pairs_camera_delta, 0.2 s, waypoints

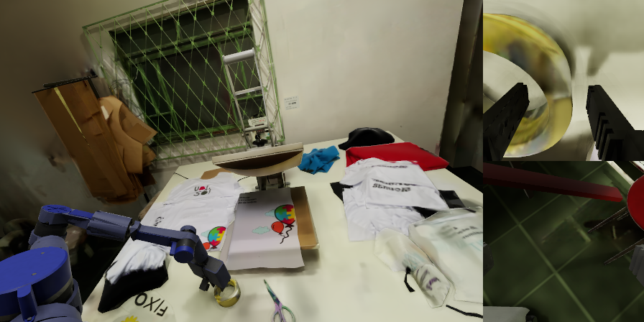R 739 704 224, 60 43 67, 67 19 -72, 82. L -88 458 845, 27 83 48, -81 -7 58, 36. Base. Head 48 31. Camera 775, -22 -88 -42

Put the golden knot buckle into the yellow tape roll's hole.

R: position x=+0 y=+0 z=+0 | L: position x=-12 y=-23 z=-13 rotation rx=+0.1 ry=+0.3 rz=+0.1 grip=+36 | base forward=+0 left=+0 turn_left=+0.0
